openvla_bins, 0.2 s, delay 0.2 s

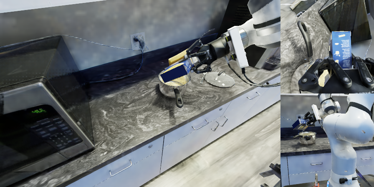R 185 -116 483, -86 42 27, -49 -84 -24, 45. Camera 469, -8 -74 -66

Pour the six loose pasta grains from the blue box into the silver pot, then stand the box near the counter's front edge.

130 115 130 100 125 137 18
